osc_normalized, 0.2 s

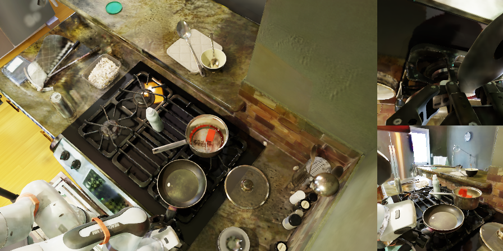R 254 -281 83, 60 22 -77, -34 94 0, 25. Camera 153 -486 1297, 34 30 -89, 64 -77 -1

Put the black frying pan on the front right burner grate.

[0.000, 0.000, 0.000, 0.000, 0.000, 0.000, 0.89]
